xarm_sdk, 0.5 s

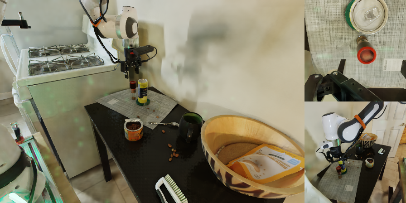R 616 240 166, 2 -1 -100, -98 -18 -2, 88. Camera 108 -429 515, 61 59 -53, 71 -70 4
arm.set_servo_cartesian([616.4, 240.1, 166.5, -179.1, -0.8, -79.8])
arm.set_gripper_position(846)

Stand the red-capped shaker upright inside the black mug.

arm.set_servo_cartesian([612.3, 243.6, 167.2, -180.1, -0.2, -80.0])
